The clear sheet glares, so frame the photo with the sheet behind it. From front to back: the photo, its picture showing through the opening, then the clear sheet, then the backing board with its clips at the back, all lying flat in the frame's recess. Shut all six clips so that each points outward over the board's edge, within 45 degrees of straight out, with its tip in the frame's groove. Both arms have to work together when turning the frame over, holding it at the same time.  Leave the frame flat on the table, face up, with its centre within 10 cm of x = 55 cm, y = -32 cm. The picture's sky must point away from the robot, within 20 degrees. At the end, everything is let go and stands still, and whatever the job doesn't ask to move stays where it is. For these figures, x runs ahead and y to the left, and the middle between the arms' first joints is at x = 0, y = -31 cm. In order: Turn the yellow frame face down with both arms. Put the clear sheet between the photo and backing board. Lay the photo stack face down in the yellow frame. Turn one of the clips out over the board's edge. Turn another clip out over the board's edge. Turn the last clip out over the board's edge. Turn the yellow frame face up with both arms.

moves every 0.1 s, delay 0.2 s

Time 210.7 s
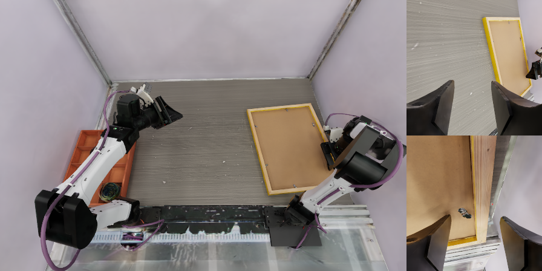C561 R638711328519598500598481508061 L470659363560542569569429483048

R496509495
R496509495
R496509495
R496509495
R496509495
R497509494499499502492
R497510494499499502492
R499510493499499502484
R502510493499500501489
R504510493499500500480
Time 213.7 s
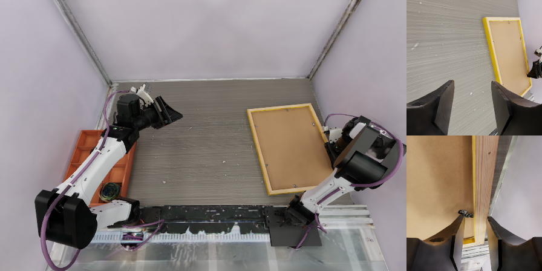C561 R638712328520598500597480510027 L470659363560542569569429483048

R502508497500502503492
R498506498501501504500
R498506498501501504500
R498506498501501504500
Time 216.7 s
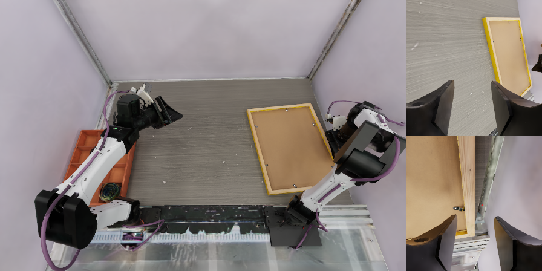C561 R639703339517599501598483511046 L470659363560542569569429483048

R490490546503502503507
R489490543502503503505
R488490542502503504500
R488490543501503504500
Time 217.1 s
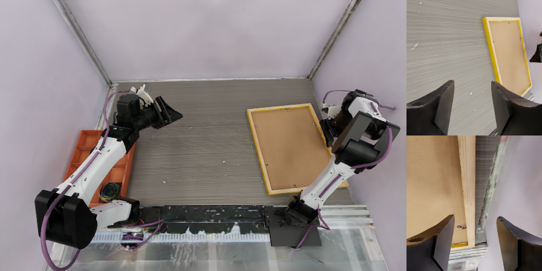C561 R638703354515599502598485511053 L470659363560542569569429483048

R488490542501502504500
R488491542501502504506
R487492539500502504506
R487492536500502504505
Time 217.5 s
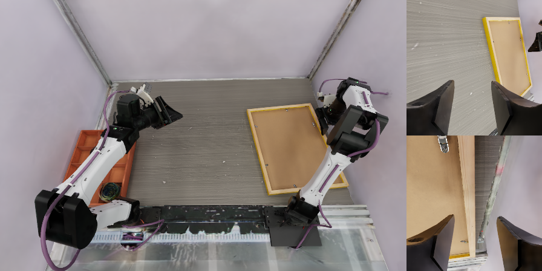C561 R636703369513599505599486510054 L470659363560542569569429483048

R488492521499502504500
R488495514499502504500
R489497510498502503500
R492497515500501502500
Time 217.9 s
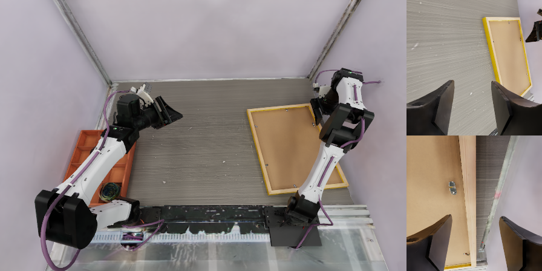C561 R635704381511599506599488510059 L470659363560542569569429483048

R492499516
R491497509
R492496505499501502500
R493496502
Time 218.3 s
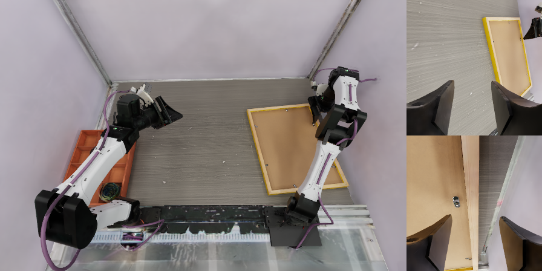C561 R634706386510599506599489509059 L470659363560542569569429483048

R495497504
R494499503500501502500
R494498504
R494497504
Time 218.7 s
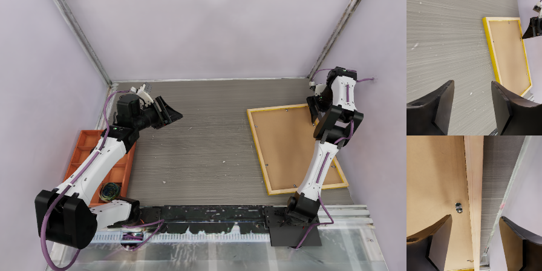C561 R633708387509599504599490509059 L470659363560542569569429483048

R494497502500500502500
R495495503
R495494502
R495492501
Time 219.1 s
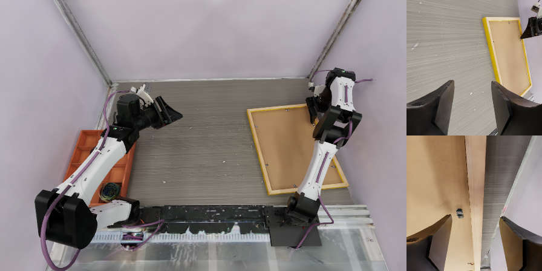C561 R633710388508600504599492509059 L470659363560542569569429483048

R495491500
R495490501
R496491501
R496491501
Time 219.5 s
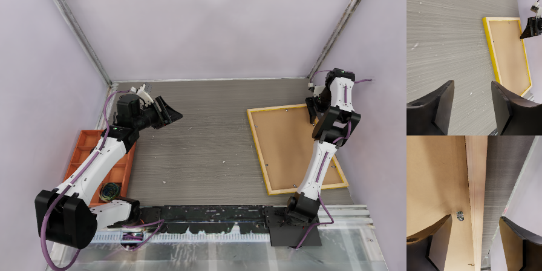C561 R633710388507600503599492509059 L470659363560542569569429483048

R497494501
R498496500
R499496501
R500499500
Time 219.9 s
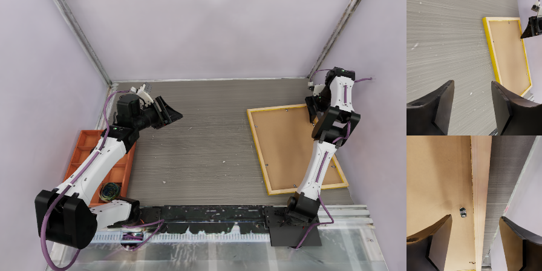C561 R632709388507600504599493509059 L470659363560542569569429483048

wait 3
R500500500
R500501500
R499505499500501501500
R499507499
R499509501500501501500
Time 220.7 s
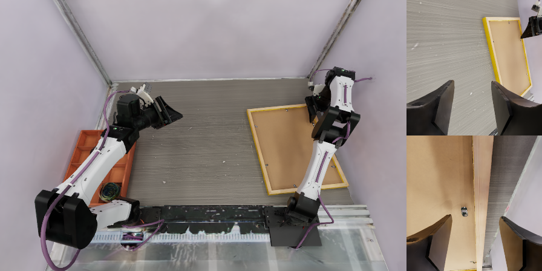C561 R632709388506600503599493509059 L470659363560542569569429483048

R500509502
R501507503
R501510502
R501512501500500501500
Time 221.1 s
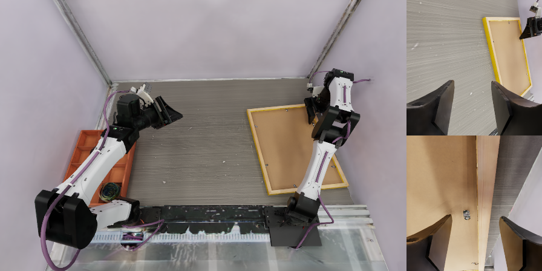C561 R631711387505600502600494508059 L470659363560542569569429483048

R501512501
R501509502
R501510502
R501511502
